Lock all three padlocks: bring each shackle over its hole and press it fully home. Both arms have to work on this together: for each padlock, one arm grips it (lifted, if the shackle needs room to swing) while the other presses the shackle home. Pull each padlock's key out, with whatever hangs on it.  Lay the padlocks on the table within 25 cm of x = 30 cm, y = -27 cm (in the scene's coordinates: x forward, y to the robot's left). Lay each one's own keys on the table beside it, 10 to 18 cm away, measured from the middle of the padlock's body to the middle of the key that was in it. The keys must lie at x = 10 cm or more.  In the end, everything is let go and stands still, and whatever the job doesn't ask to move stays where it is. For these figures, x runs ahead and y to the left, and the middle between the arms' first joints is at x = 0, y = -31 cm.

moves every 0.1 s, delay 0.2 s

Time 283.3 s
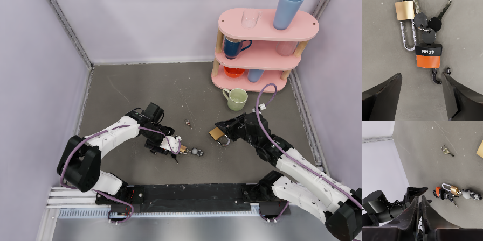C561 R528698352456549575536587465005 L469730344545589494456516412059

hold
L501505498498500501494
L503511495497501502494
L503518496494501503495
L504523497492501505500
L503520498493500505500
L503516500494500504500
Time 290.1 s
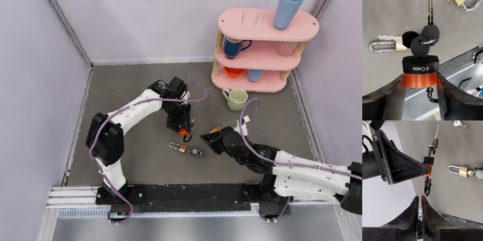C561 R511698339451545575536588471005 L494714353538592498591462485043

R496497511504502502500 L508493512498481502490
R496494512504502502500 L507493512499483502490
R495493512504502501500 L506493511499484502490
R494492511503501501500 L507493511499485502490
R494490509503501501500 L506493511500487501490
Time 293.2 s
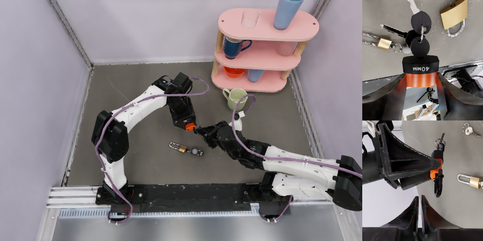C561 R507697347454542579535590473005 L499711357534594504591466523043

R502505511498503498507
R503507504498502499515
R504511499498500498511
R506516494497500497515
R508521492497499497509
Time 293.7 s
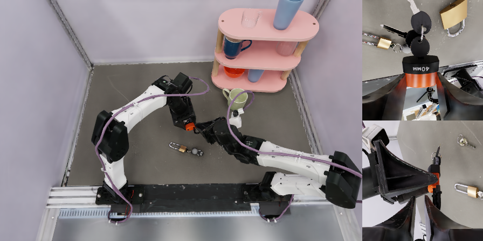C561 R508699351460544580536588469014 L499711357534594503591466523043

R508524491496499496506
R510527490496499495500
R507525489496498495500
R506522489496498496500
R502518489497498497500
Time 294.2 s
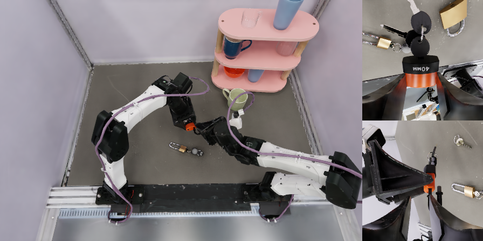C561 R509701351460545580537587469028 L499711357534594503591466523043

R499514489497497497500
R495515488497496497500
R492516489496496496500
R488517490496495495500
R485514491496495496500
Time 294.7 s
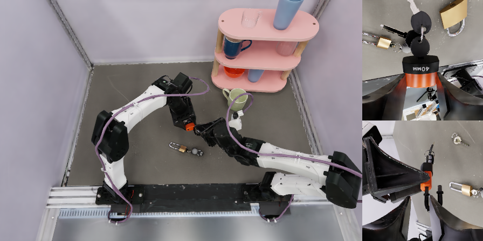C561 R508702350460546579539587469028 L499711357534594503591466523043

R485509492497495497500
R486505492498495498500
R487504492498496499500
R487504491498495499500
R486504491498495499500
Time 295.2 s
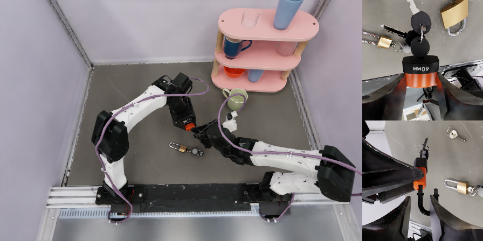C561 R504706349460550577544584468028 L499711357534594503591466523043

R489503491498496499500
R491504492498495501490
R494504493498494503490
R495504493498494503486
R494503493499495504493
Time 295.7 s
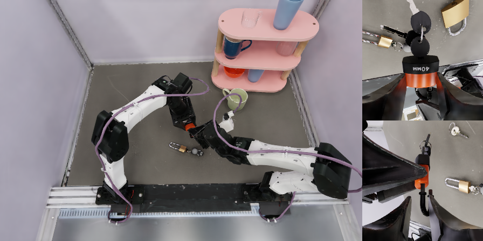C561 R502706348460551576546583468027 L499711357534594502592467522043

R495503493499495503482
R496503494499496503486
R496502495499497504492
R495501495499496504494
R495501495499497504494
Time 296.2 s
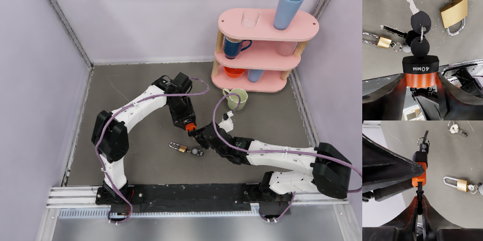C561 R501707348458552575547583469007 L499711357534594503591466522043

R496501496499497503494
R497500495499497502494
R497500495498497502494
R497500495498497501494
R497500496
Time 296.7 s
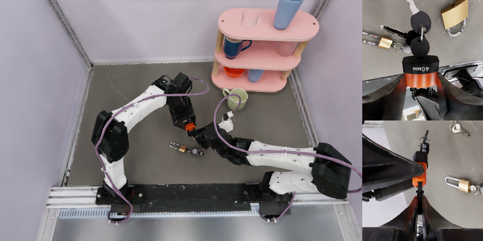C561 R501707348457550575545584470007 L499711357534594503592467523043

R497500496
R497500496
R498500496
R498500496
R498500497
R498500497
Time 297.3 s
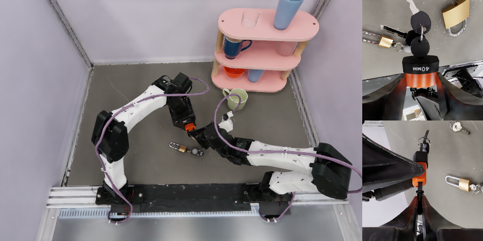C561 R501707348456550574545584469007 L498711357533594503592467523043

R498501498
R498500498 L501500501
R499500498 L502500501
R499500498 L502500501
R499500498 L501500501
R498501498 L501500502
R498501498 L501501502
R498501499 L501500502
R498501498
R499501499 L501501502
R499503504
R500504508 L501500502
R500504509 L501500502
R499505512 L501499501
R499505513
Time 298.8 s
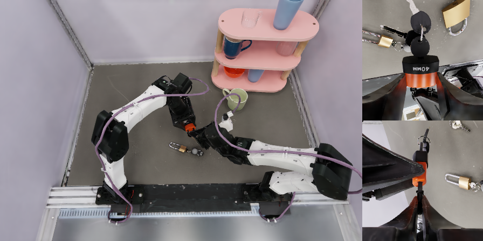C561 R501708347454551573544584468007 L498712357534594502591467523043

R499505513502501499494
R500504511502503500494 L502498497
R501503510502504502494 L503498496
R502503510502506505494 L503498495
R502503511501507509494 L504498495
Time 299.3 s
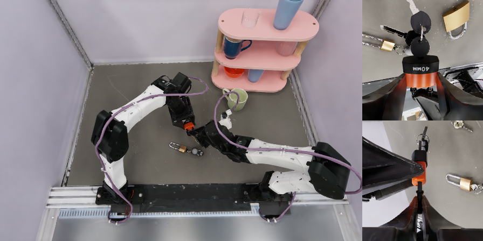C561 R500708349452552571544584469007 L498712358533594504592467522043

R502502511501509512494 L504498495
R502502511500510513494 L504497495
R503502511500510514494 L504497495
R503502511500511514494 L504497495
R503503513500509508494 L504497495
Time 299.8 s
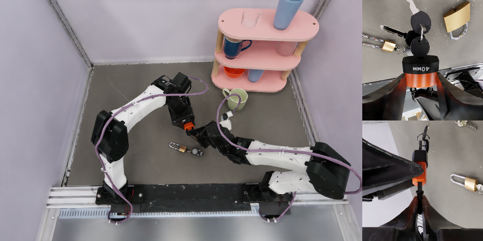C561 R499709349450548572537587468007 L497712358532595505592467522043

R503504515501506502494 L505497495
R504505516502504496494 L505497495498499498490
R504505515502502492494 L505497495498499498490
R504504514502502492494 L505497495497499498490
R504504513502503492494 L505497494497499498490
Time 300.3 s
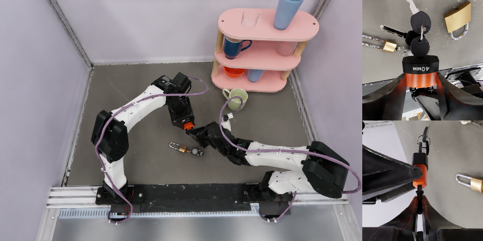C561 R499709350449545573530589466007 L497712359532595505592468521043

R504504511502503494494 L505497492497499498490
R505504511503504495494 L505497492496499498490
R505504510503504495494 L505497492496499498490
R505504510503504495494 L505497492496499498490
R505504510503504495494 L505497492496499498490
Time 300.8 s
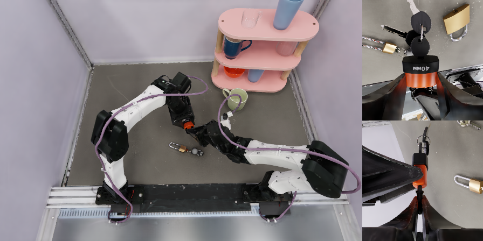C561 R499709351449547572533588466007 L497712359532595506592467521043

R505504510503504495494 L505497492496499498490
R505504510503504495494 L505497492496499498490
R505504510503504495494 L505497492496499498490
R505504510503504495494 L505497492496499498490
R505504510503504495494 L505497492496499498490
R505504510503504495494 L505497492496499498490
R505500504502507502494 L505497492496499498490
R505498498502509507494 L505497492496499498490
R505496495502511510494 L505497492496499498490
R506498501502511509494 L506497493497499498490
R506501510502510506494 L506497495498499497490
R506502513503507500494 L505496499499498497490
R506502513503505496494 L505496499499498497490
R506502513504503492494 L506496499499498497490
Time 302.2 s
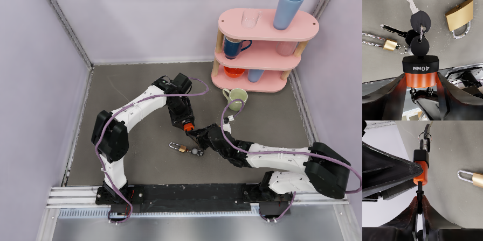C561 R499708348448544573526590464007 L497713357531595504593469521043

R506503513504501487494 L506496499499498497490
R506504512504499483494 L505496498498498497490
R505504510505497481494 L504496497498499498490
R505505509505496480494 L503497496497499498490
R505506508505495479494 L503497496497499498490
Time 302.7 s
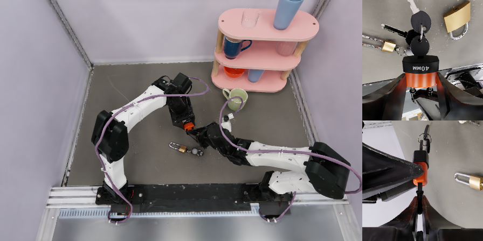C561 R499708349450547573532588465007 L498712358532595505592468521043

R505506511504498487494 L503497496497499498490
R504507515504502495494 L503497495497499498490
R504506515504504498494 L503497495497499498490
R503506515503507504494 L502497495497500498490
R503505515503509509494 L503497495497500498490
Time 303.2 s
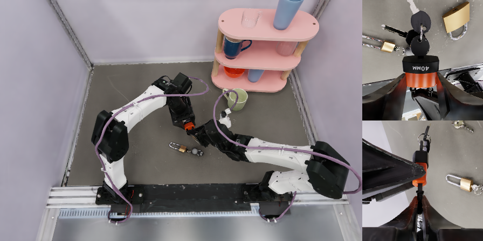C561 R499709350452552570545584468007 L498712358532595506592467522042

R503505515503509508494 L503497495497500498490
R504505514502509506494 L504496494497500498490
R505505514501508504494 L504496493497500497490
R505505513502508503494 L505496493497500497490
R506505512502507502494 L505496493497500497490
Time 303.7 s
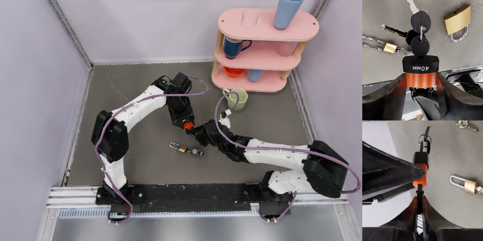C561 R499709350450549571540586468007 L497713359531595506592468522042

R506504512502507501494 L505496493497500497490
R506504512502507501494 L505496493496500497490
R506505512502507501494 L505496493497500497490
R506504512502507501494 L505496493497500497490
R506504512502507501494 L505496493497500497490
R506504512502507501494 L505496493496500497490
R506504512502507501494 L505496493496500497490
R506504512502507501494 L505496493497500497490
R506505513502506498494 L505495491497500497490
R506506514503505496494 L505495490497500497490
R506506514503504495494 L505494489496500497490
R506506515503504495494 L505494488497501497490
R506506516503505497494 L506492486497501497490
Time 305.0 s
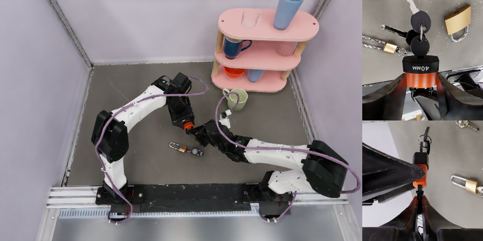C561 R499709351449549571538586467007 L497713359531595506592468522042

R505506517503506498494 L506492485497501497490
R505506517503507499494 L506491484497501497490
R506505517503508500494 L506490483497502497490
R506504517504508499494 L507489482496502496490
R507503517504507498494 L507488482496502496490
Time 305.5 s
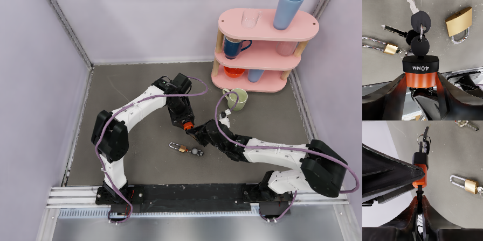C561 R498710351449550570539586467007 L497714359530595507592469523042

R507503517504507498494 L507488482496502496490
R507503516504507498494 L507488482496502496490
R507503516504508498494 L507488482496502496490
R507503516504508498494 L507488482496502496490
R507503516504508498494 L507488482496502496490
R507503517504508498494 L507488482496502496490
R507503517504508498494 L507488482496502496490
R507503517504508498494 L507488482496502496490
R507503517504508498494 L507488482496502496490
R507503516504508498494 L507488482496502496490
R507503516504508498494 L507488482496502496490
R507503516504508498494 L507488482496502496490
R507503517504508498494 L507488482496502496490
R500500500500500500494 L500500500500500500490
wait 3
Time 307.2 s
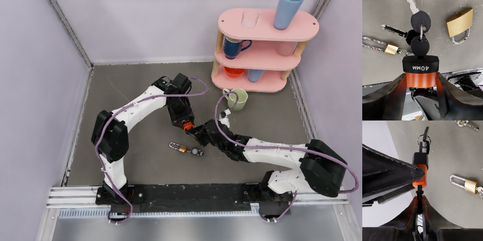C561 R498710351448550570539586467007 L497714359530595507592470523042

R500501502
R500501502
R500501502
R500501502 L500500500
R500501502
R500501502
R500501502
R500501502
R500501502
R500501502
R500501502
R500501502
R500501502
R500501502
R500501502
R500501502
R500501502
R500501502
R500501502
hold
R500500501
R500500500500500500494
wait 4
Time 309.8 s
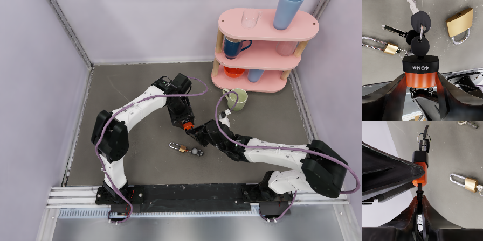C561 R498710350448550569539586467007 L497714359530595507592470524042

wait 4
R500501502
hold
R500501502
hold
hold
hold
R499501504500501503494
R499502506500502505494
R499503509500502505494
R499504512500502505494
R499504512500502504494
R499504512501503503494
R499505513501503502494
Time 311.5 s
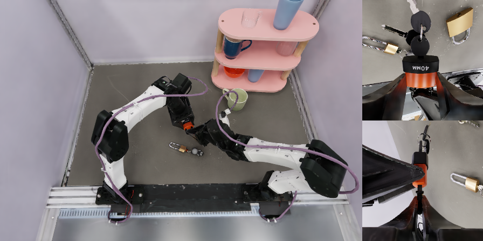C561 R498710351446550568538586466007 L496714359529595507592470524042

R499505512502503501494
R500505514502503501494
R500505514502503500494 L502500499
R501504512502503500494 L502499500
R501504511502503500494 L503499499
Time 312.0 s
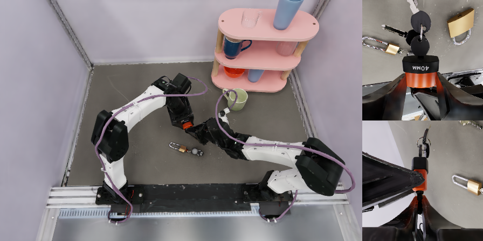C561 R498711353445550567536587466007 L496714359529596507592470524042

R502503511502504499494 L504499498
R502504511502504499494 L504499498
R502503511502504499494 L504499498
R502503511502504499494 L504499498
R502503510502504499494 L504499498
R502503510502504499494 L504499498
R502504511502504499494 L504499498
R502503511502504499494 L504499498
R503504511502504499494 L504499498
R503504510502504499494 L504499498
R503503510502504499494 L504499498
R503502506502504499522 L504499498
R503500501502504499522 L504499498
R510493490502505499519 L503499498
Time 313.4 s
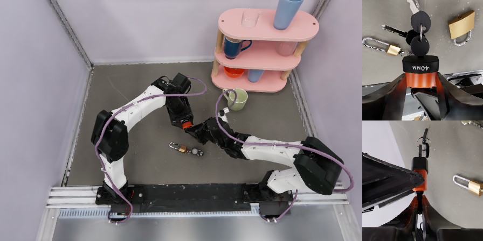C561 R497711353443549566535587466008 L496714360528596508592471525042

R523487488504510497500 L489504498499500506490
R529489496504513496500 L480507499499498509490
R532499504503516494500 L479507500499498510490
R531515512502518490500 L481507499499499510490
R539520516499516488508 L484505499501504505490
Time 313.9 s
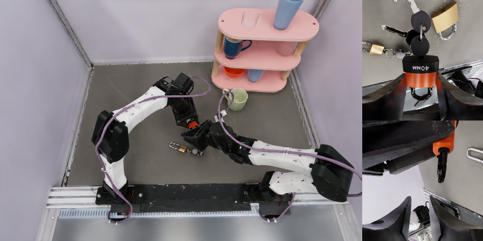C561 R494701341431543558531590470027 L502712359538592507590462522042

R547512520497514490508 L489503499502510499490
R552506529497512492506 L494501500504515493490
R550507535495510492500 L498500498504519489490
R541515537494506491500 L502498495503521486490
R533517538494503491500 L505493494504522484490
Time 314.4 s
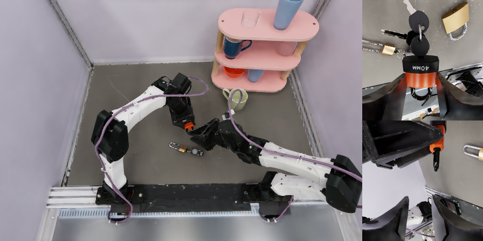C561 R502699342432546557530589465035 L498714359535594505592465516042

R526514540495502493500 L507491494504523483490
R523513540496501494500 L507491493505523482490
R521514540496501495500 L506491493504523482490
R520514539497501495500 L506492492504522482490
R518513532499503494500 L505492493503518485490
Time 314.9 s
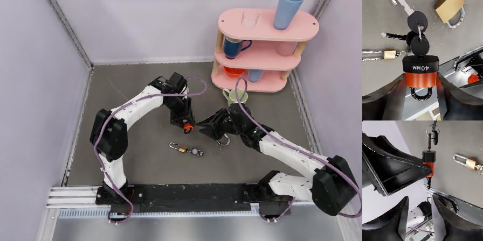C561 R509702352430553548533584456035 L498714359547588499588453495042

R515514529499504494500 L506493493502516486490
R513514528500505493500 L505494492501515487490
R513516530499506493500 L505495493501514488490
R515517531500507492500 L505496494500513489490
R514517525500507492500 L505498494500509491490
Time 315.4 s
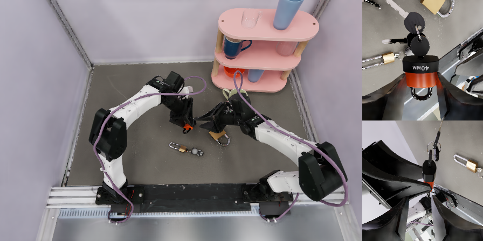C561 R509703358424553538534581453035 L498712358556583493580444478042

R512516521501506491500 L505498495499507492490
R510516518501506491500 L504499495498505493490
R509517517501506490500 L504499496497504494490
R511517517501507490500 L504500496497503495490
R512516517501508490500 L504500496497502495490
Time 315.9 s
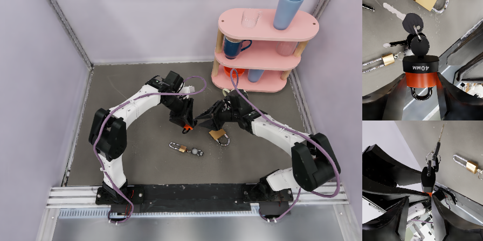C561 R508705359422554532536580452035 L499712357559580491575441471042

R513515517502508490500 L504501496497502496490
R514514518502509490500 L503502497498502497490
R514514518503509490500 L501503498
R514514518503510490500 L500504499
R514514518503510491500 L499504499
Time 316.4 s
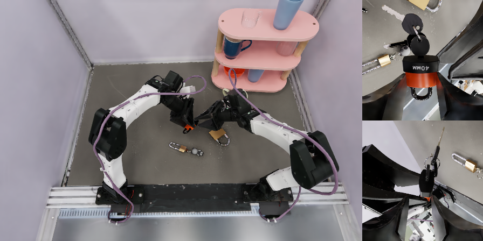C561 R508706359422555530537579452035 L500710357563577488572437470042

R513512518502510492500 L499504500
R511510516502509493500 L499502500
R509507514502508494500
R506504510502506496500
R504502507502504497500
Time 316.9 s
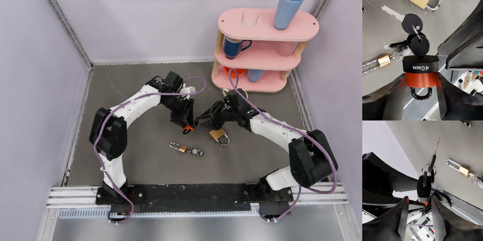C561 R509708361426559533540578451035 L500711356563577487571437470042

R502501504
R501500502
hold
hold
R499498499
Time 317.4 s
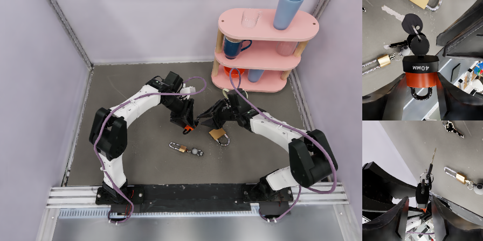C561 R511710364430561537541577451035 L500711356563577487571437470042

R499498499
R499498499
R499498499
R499498499
R499498499
R499498499
R496501499498497498500
R492504500497494496500
R490508501496494496500
R490514498495494496500
R491518492494495496500
R490515492494495497500
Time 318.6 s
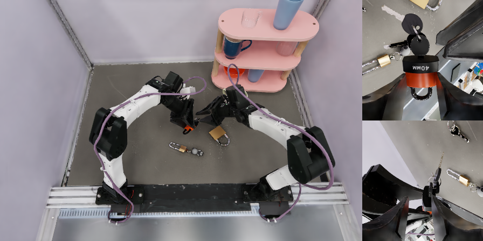C561 R509708366430562536543576452035 L500711356563577487572437470042

R489511494496496498500
R490510496496496498500
R492510495496496499500
R493509495497497499500
R494508494497497499500
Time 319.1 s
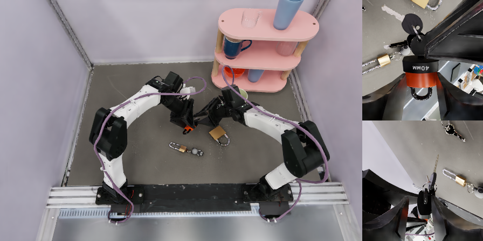C561 R507712366431565532546573450035 L500712356562577487572437470042

R495506494497497499500
R495506494498497499500
R496506494498498499500
R496506493497498499500
R497506494497498499500
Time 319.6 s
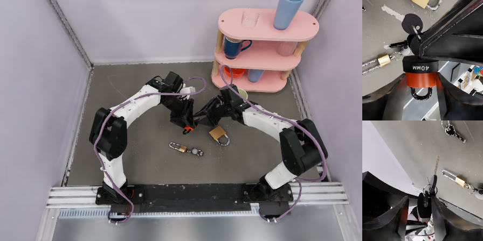C561 R506712366431565531547573450035 L500712356562577487572437470042

R499505496
R500503498
hold
R499498500
R499498500
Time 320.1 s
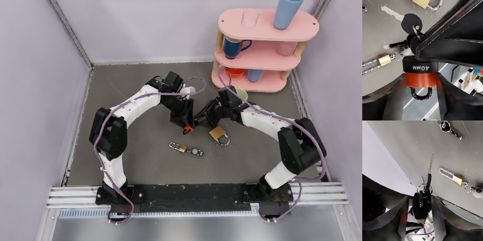C561 R505714365431567528549571449035 L499712356562577487572437470042

R499498500
hold
hold
R500499500501500501465
R500499500501500501465
R500499501501500500478
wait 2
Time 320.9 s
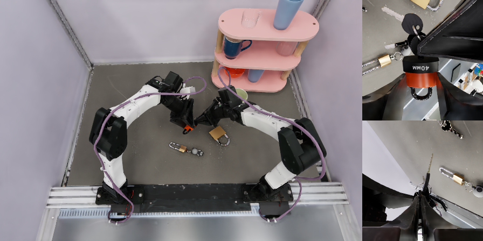C561 R505714364431567528549571449004 L500712356562577487572437470042

hold
R503500504502501502496
R505501508504502504496
R510504514504502504496
R512505517503501504496
R513506517502501503496 L501501498
R512507516 L500502498
R510507512 L500502498
